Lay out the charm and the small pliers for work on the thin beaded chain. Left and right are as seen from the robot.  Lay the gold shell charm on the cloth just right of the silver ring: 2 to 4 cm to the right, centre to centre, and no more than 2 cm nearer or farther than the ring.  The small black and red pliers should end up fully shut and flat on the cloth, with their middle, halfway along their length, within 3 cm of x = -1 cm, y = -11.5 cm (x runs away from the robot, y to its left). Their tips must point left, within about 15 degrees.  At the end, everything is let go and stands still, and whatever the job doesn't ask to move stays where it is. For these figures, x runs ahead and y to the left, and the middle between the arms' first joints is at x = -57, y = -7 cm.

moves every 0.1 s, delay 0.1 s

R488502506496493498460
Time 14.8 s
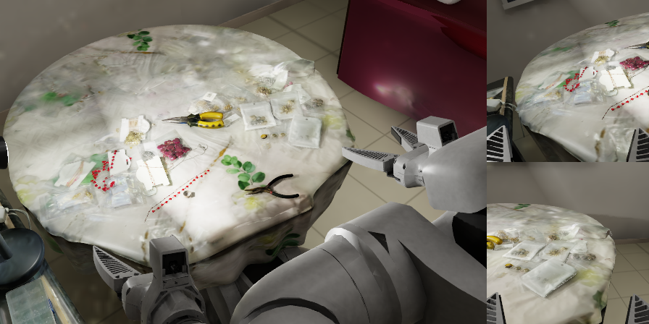C545 R561668436455537581587499549118e638634296 L449668371455539581589527537119e475605222

R475505513493486495460
R467500517493484494460
R466498518493483494461
R467496519494483494472
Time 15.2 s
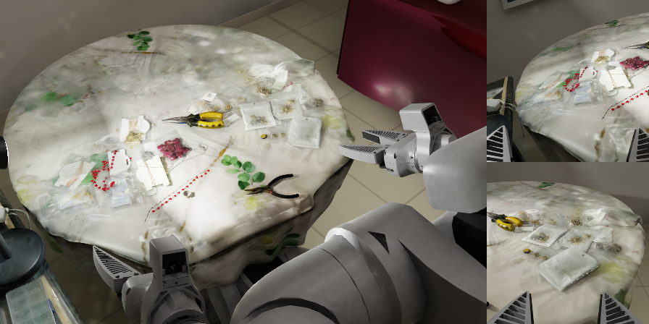C545 R551673440443551564575501566041e637651321 L449668371455539581589527537119e475605222

R470497521495484493495e497525619
R472497522495484492500e521491616
R478500525496485489500
R480501526497485488500e519458600
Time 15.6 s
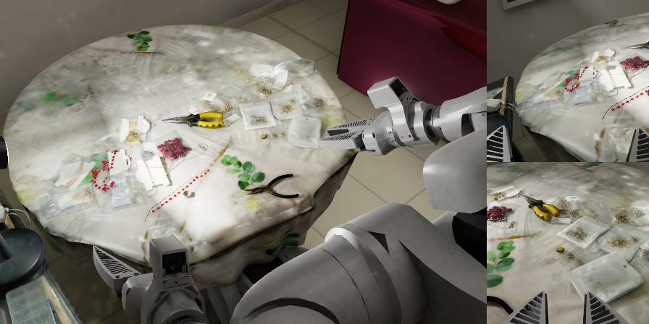C545 R537675444435563542557503582035e637656363 L449668371455539581589527537119e475605222

R482499527498485488500e511451586
R481498524497485488500
R481496524498486489500
R482492527499487489500e488442564
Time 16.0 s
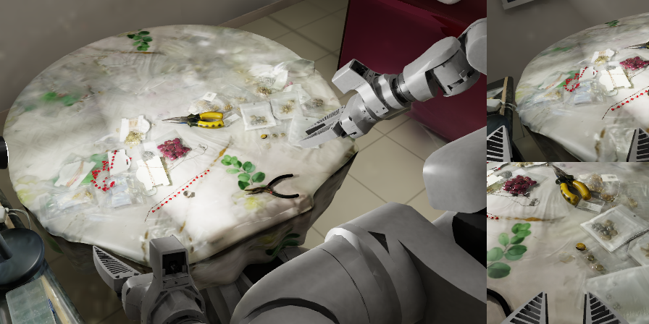C545 R528680449440577521536503593035e638639395 L449668371455539581589527537119e475605222

R481490529500487489500e477448559
R481484533501487489500e464457554
R478483531501486488500e456459550
R476484527501486488500e452457545
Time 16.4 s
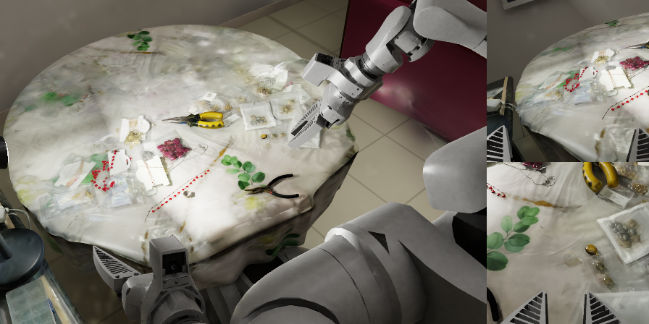C545 R523684453452587506518503598035e627623414 L449668371455539581589527537119e475605222

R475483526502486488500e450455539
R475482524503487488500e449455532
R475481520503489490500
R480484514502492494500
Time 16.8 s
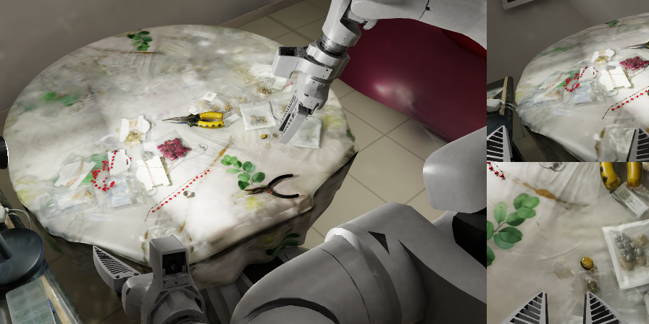C545 R517684460470595499500502600035e610610426 L449668371455539581589527537119e475605222

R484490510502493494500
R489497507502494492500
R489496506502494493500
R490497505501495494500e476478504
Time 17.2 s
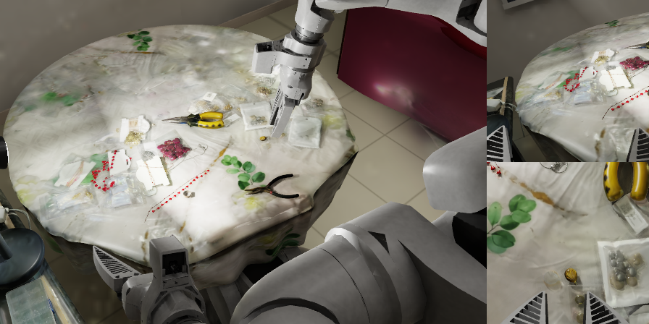C545 R513684462480598498493501600035e599602429 L449668371455539581589527537119e475605222

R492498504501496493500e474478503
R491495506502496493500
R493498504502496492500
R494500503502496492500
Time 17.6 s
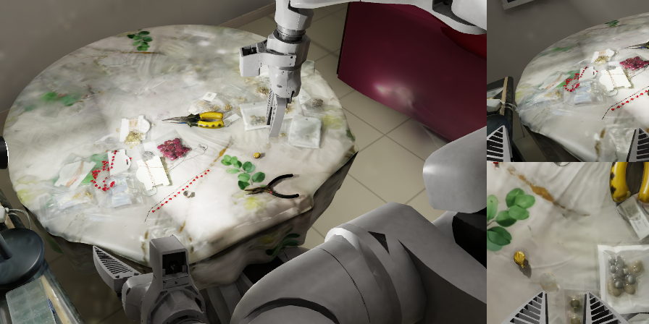C545 R512685463491600498487501599035e589595430 L449668371455539581589527537119e475605222

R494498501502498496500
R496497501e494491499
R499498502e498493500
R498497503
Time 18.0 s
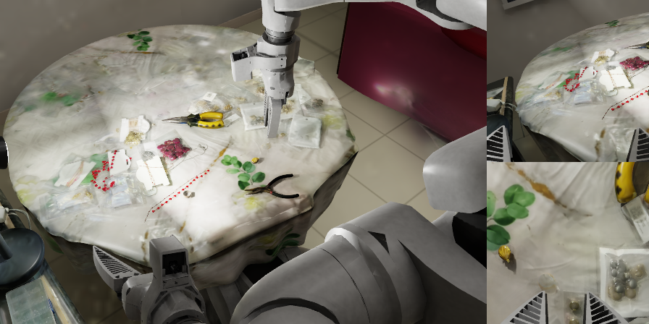C545 R511685463497600499485500599035e583593430 L449668371455539581589527537119e475605222

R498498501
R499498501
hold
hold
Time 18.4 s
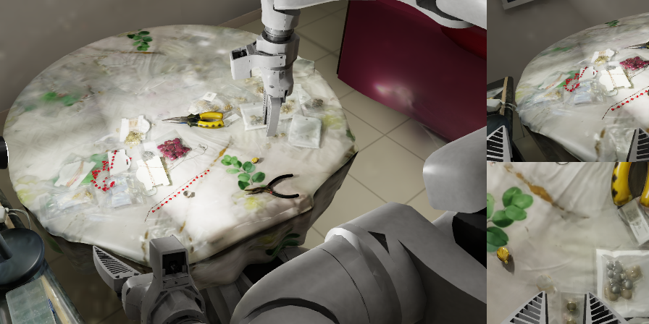C545 R511685463496600499485500599035e582592430 L449668371455539581589527537119e475605222

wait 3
R495499485500495500500
R491498474499490500500
R490497473499490500500
R494498484500495500500
R495500486500496500500e497489500
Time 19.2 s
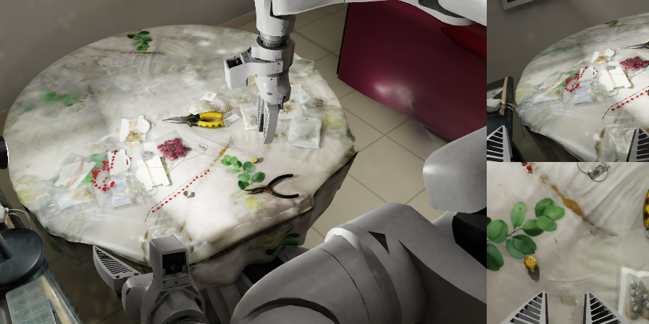C545 R508684455497600499474500597035e583590430 L449668371455539581589527537119e475605222

R494500485500495500500e497488499
R492497488501494500500
R494500488500496500500
R496501490499497500500
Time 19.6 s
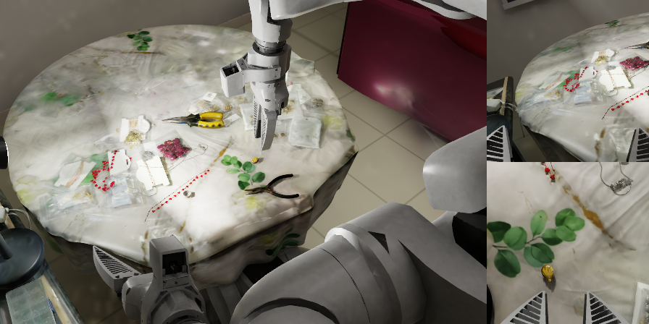C545 R506684450497600499468500595035e582588429 L449668371455539581589527537119e475605222

R496501492
R497501492500498500500
R497501492500497500500e498492499
R497500492e498490499
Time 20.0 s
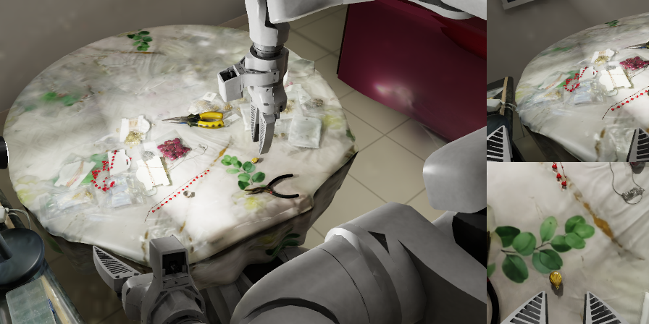C545 R505685447498600498465501594035e581587429 L449668371455539581589527537119e475605222

R495497496500498501500
R497499496
R499501496
hold
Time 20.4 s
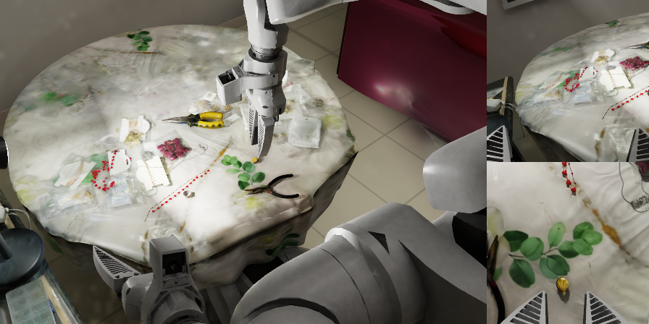C545 R504685446497600498463501593035e581585429 L449668371455539581589527537119e475605222

hold
hold
R499502498
R498504498
R498505498
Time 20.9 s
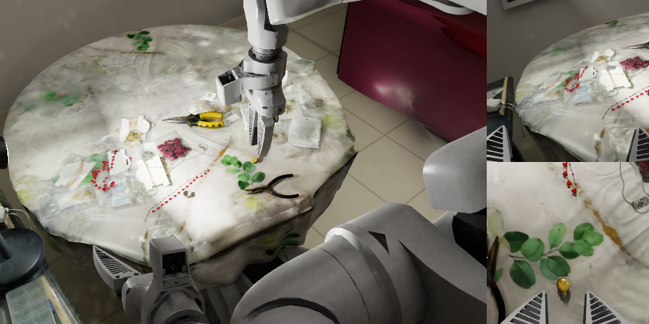C545 R504685445497600498463501593035e581585429 L449668371455539581589527537119e475605222

R498505498
R497505498
R497506497e494496499
R497506497e494494499
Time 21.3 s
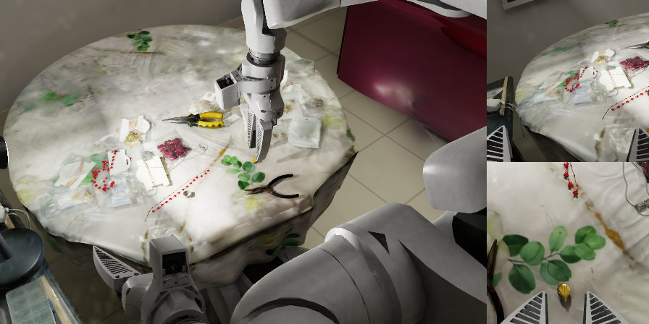C545 R503687444497600498463501593035e580586429 L449668371455539581589527537119e475605222

R495502501
R496502501
R499504500
R500506499
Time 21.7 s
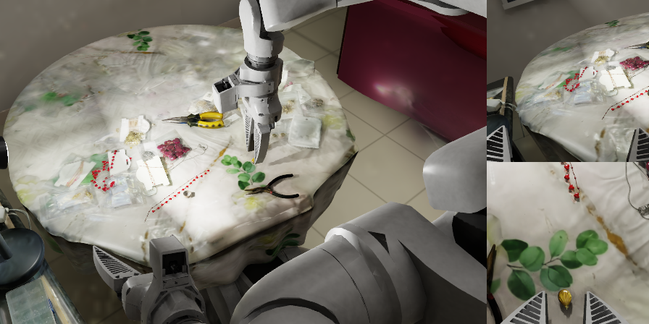C545 R502688444497600498463501593035e579585429 L449668371455539581589527537119e475605222

R500506499
R500505499e497496499
R500505499e497495499
R497501502
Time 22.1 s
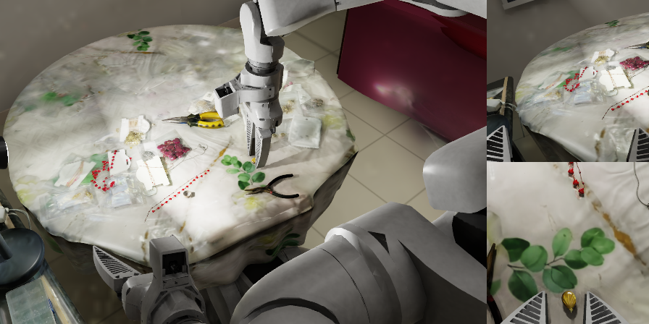C545 R503691443497600497463501593035e579585429 L449668371455539581589527537119e475605222

R498502501
R499504501
R500505500
R501506500
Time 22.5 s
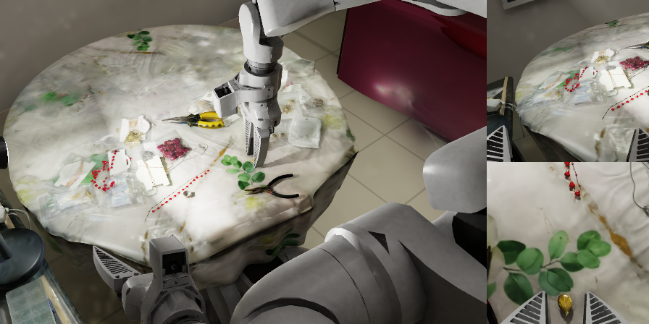C545 R502692444497600498463501593035e578585429 L449668371455539581589527537119e475605222

R500505500
R500505500e497497499
R500500500
hold
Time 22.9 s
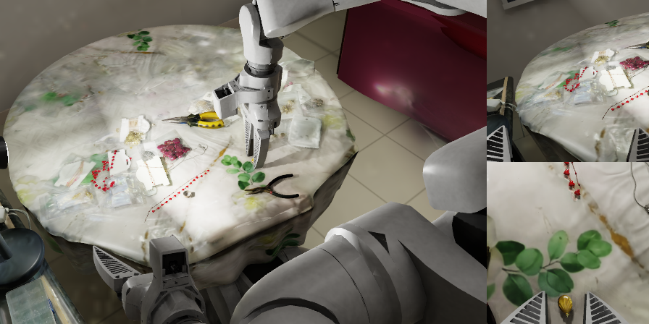C545 R502692444497600498464501593035e578585429 L449668371455539581589527537119e475605222

hold
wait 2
R501500500500501500495
R502500501500501500495
R502500500499500500492
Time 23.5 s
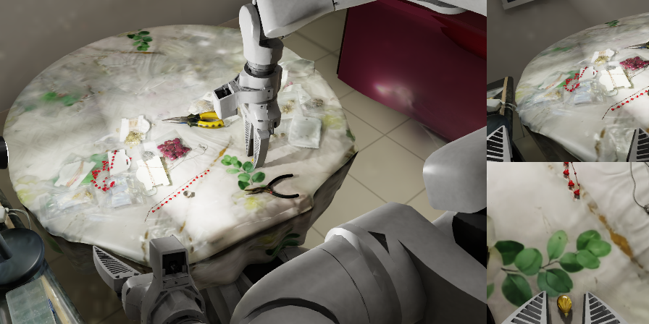C545 R502692444497600498463500593032e578584428 L449668371455539581589527537119e475605222

R502500499499500500492
R502500500500500500492
R501500500500500500492
R501500500500500500492
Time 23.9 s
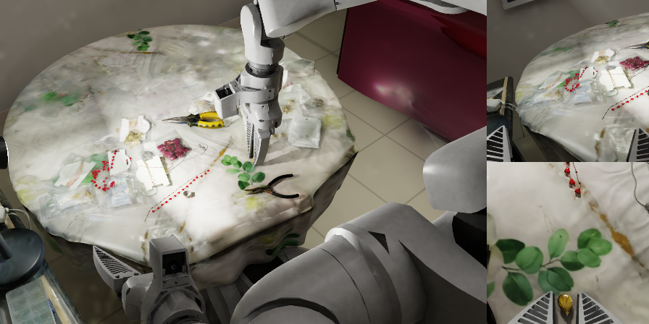C545 R502692444496600498463501593016e579584429 L449668371455539581589527537119e475605222

R501500500500500500493
R500500500500500500495
hold
hold
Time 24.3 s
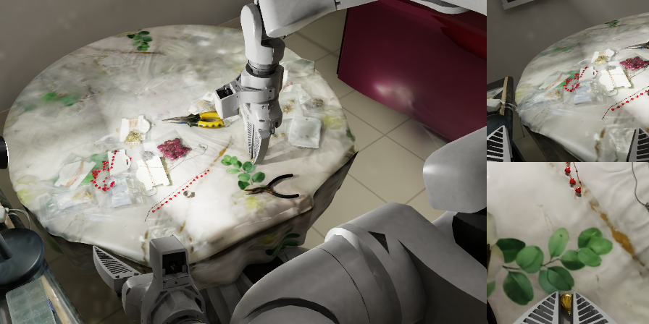C545 R503692444496600498463501593010e579584429 L449668371455539581589527537119e475605222

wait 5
R500495500
R500491500
R489486493
R478482485500500502500
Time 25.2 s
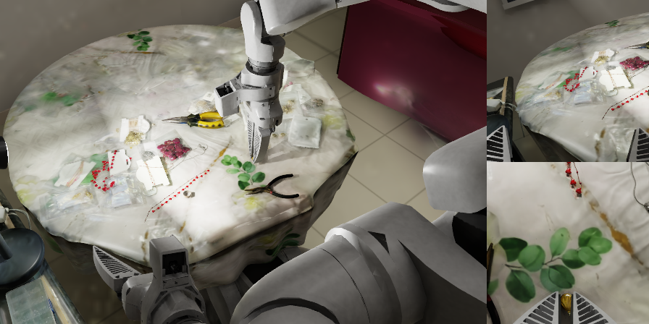C545 R501689443497600498463501593010e577583428 L449668371455539581589527537119e475605222

R477484483
R477491484500500502500
R473494480499500502500
R476498480499500502500
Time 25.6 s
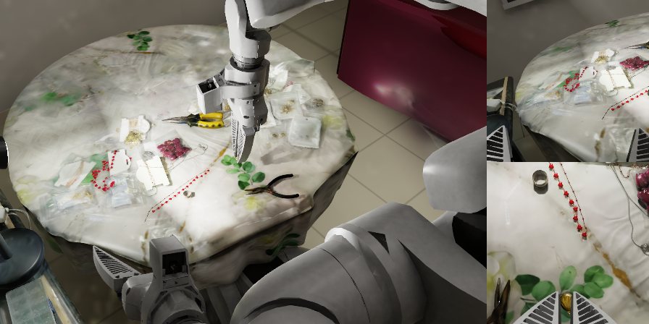C545 R491684435493600497463501593010e571582426 L449668371455539581589527537119e475605222

R475502480
R474504479499500502500e480500491
R475505479e482499492
R478505487500500502500
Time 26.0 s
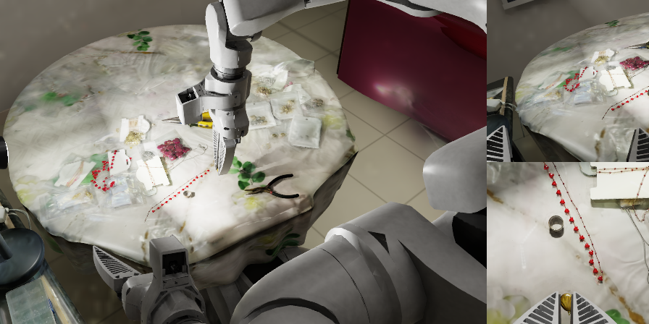C545 R483685428491600496464501593010e564583424 L449668371455539581589527537119e475605222

R482507488
R488509489
R490508490499500501500
R492507492e495497497
